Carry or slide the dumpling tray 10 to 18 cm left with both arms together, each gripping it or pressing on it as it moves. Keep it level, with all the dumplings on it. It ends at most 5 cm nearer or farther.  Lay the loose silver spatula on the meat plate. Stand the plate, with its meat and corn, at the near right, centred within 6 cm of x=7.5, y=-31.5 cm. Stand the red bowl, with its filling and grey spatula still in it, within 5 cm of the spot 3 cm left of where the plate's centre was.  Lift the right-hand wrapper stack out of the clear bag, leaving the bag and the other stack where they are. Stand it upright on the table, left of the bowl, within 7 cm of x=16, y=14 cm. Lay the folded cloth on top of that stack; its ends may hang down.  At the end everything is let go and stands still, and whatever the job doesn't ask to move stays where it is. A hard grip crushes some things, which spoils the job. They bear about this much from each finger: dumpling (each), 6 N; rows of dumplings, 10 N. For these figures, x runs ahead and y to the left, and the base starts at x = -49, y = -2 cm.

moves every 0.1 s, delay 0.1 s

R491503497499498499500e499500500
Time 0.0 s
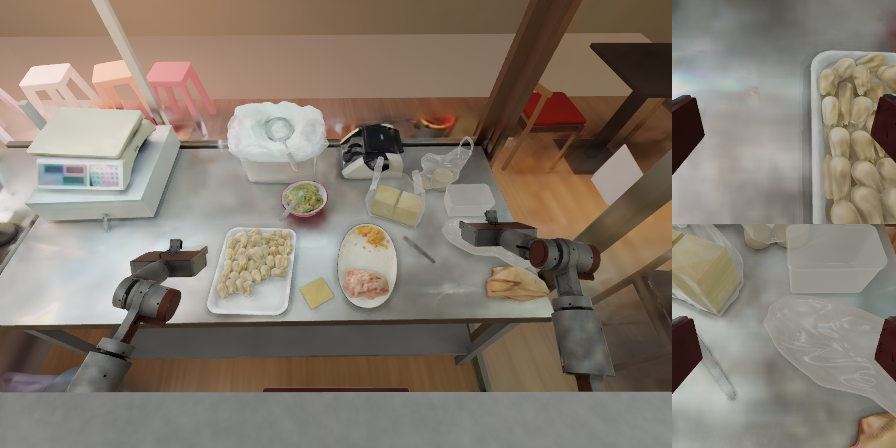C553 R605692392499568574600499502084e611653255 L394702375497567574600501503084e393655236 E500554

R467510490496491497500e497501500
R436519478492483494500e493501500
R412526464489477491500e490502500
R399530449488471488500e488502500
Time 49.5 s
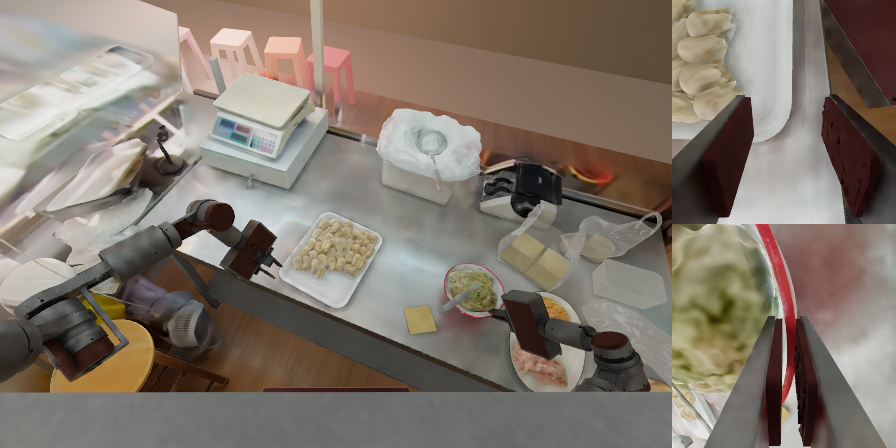C553 R611721326472581551538558428005e578650230 L454717365546589496452521415033e380627300 E500554

R501500483e502499484
R500500497
hold
hold
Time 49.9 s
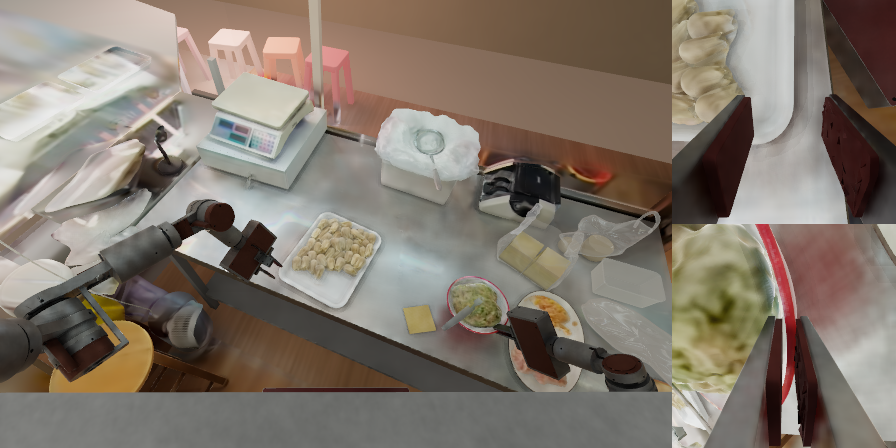C553 R611722322472581551538558428005e578650223 L453717365546589496452521415033e380627300 E500554

hold
R500505501
R500511501
R500509501
R500505501
R500504500e509501494
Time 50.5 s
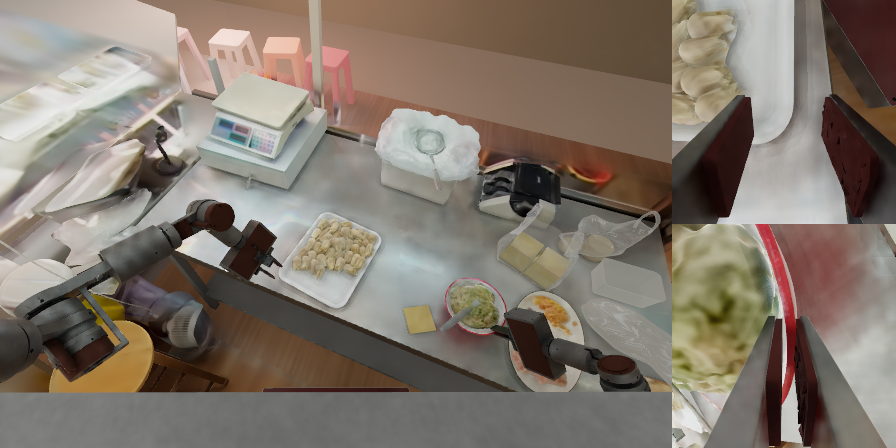C553 R611725323472581551538558428005e579650223 L453717365546589496452521415033e380627300 E500554

R500504500e510501492
R501504500
R500503500500500500518
R500501500500500500518
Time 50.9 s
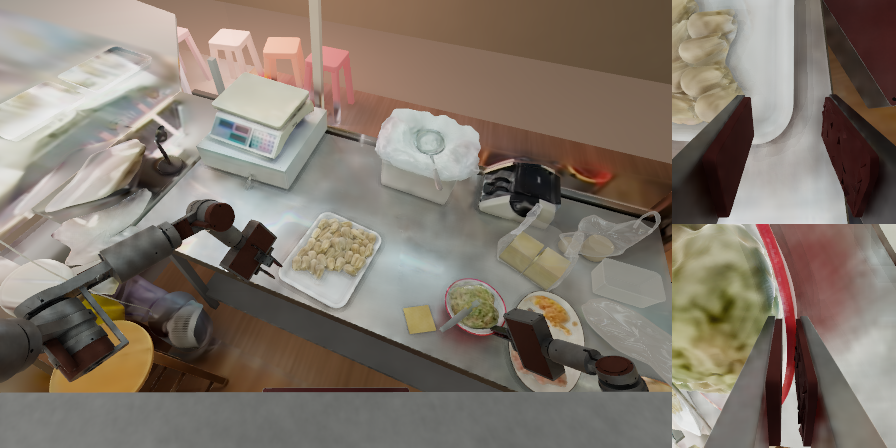C553 R611726323472581552538559429013e581650222 L453717365546589496452521415033e380627300 E500554

R500500500500500500508
hold
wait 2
R504489492
R508477485
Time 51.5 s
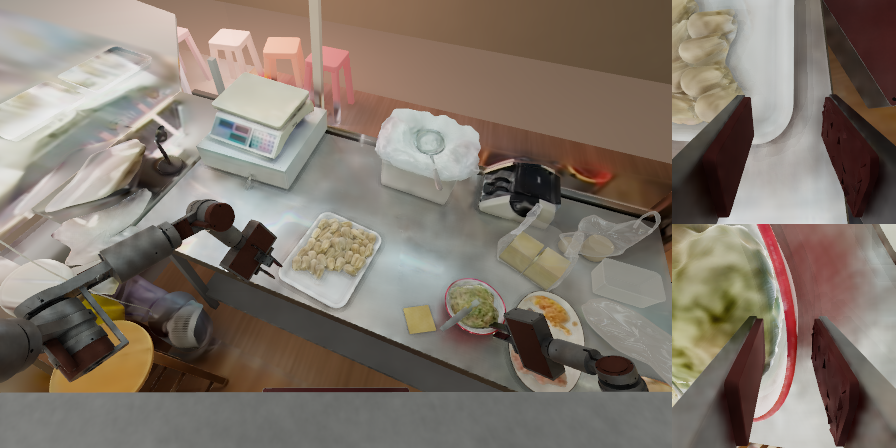C553 R611724322472581552538559429022e583650221 L453717365546589496452521415033e380627300 E500554

R516468491500496498540
R523462500501492496540
R529463516501488494540
R531467528501485493523
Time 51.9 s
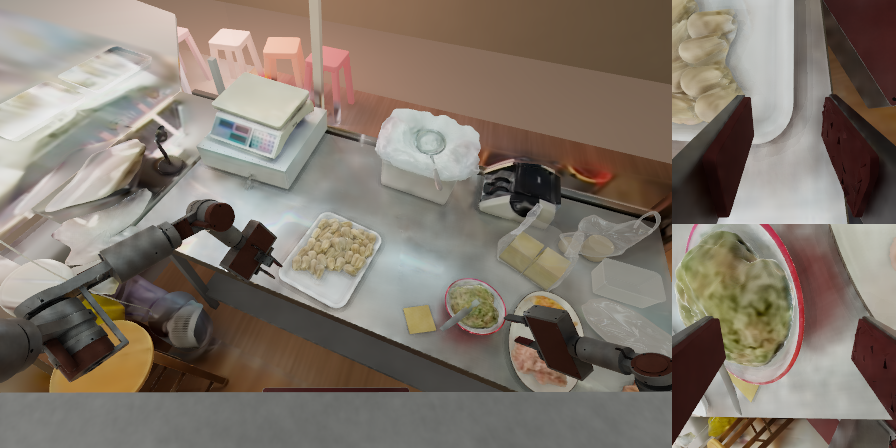C553 R620710322470582550548558434074e592651222 L454717365546589496452521415033e380627300 E500554

R532467534502484492511
R532467534502485491500
R532467534502485491500
R532467534501485492500
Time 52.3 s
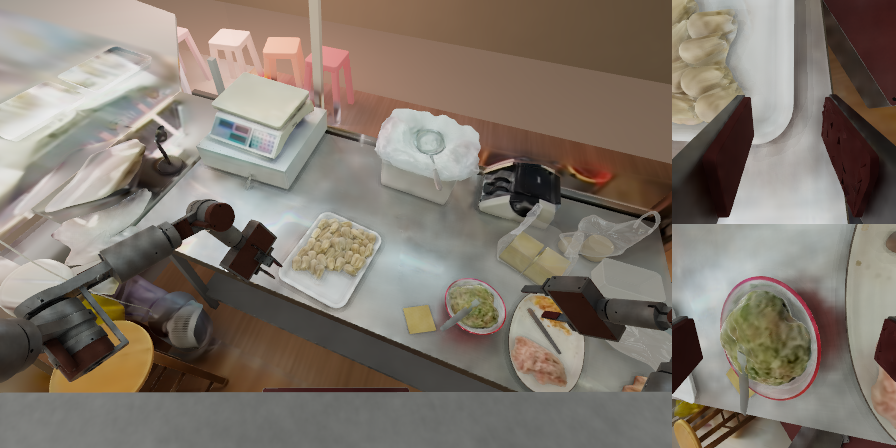C553 R633696336469584545569552449084e611651237 L453717365546589496452521415033e380627300 E500554

R529471530501487493500
R525474526501488494500
R513486514501494497500
R505494505
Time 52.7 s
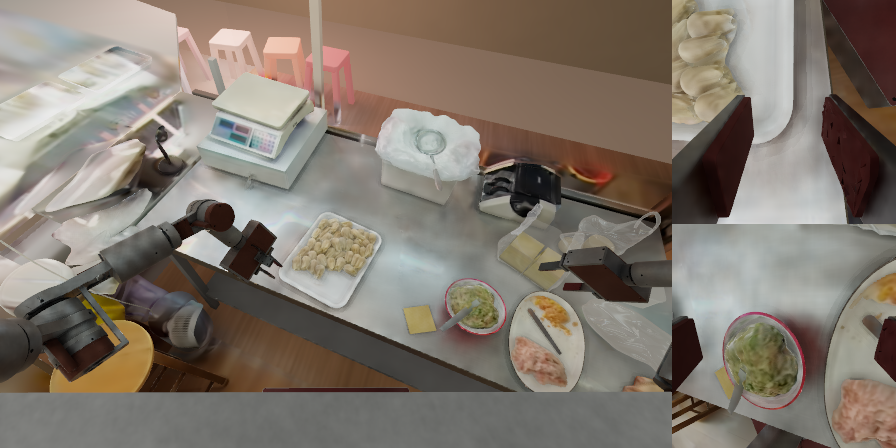C553 R643686346470586541580546462084e624648249 L453717365546589496452521415033e380627300 E500554

hold
hold
hold
R501501501500499500500e501499501
R503502503500497498500e502499504
